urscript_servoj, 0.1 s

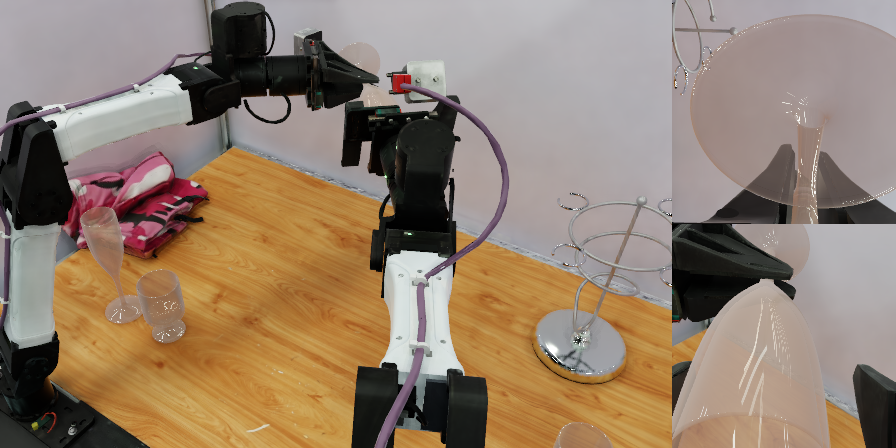R joints 27 82 72 26 -14 3, 409 -52 416, 73 64 25, 66 -75 -1, 80. L joints -19 108 108 -1 30 -89, 485 18 421, 65 -76 -2, 2 -1 100, 10. Camera -237 -397 820, 66 43 -62, 55 -84 0
servoj([0.4625, 1.4375, 1.2486, 0.4594, -0.2530, 0.0571]) # right
rq_move(37) # right
servoj([-0.3395, 1.8803, 1.8785, -0.0161, 0.5303, -1.5523]) # left
rq_move(229) # left

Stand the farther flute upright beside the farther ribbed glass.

servoj([0.4704, 1.4373, 1.2506, 0.4675, -0.2375, 0.0632]) # right
rq_move(255) # left
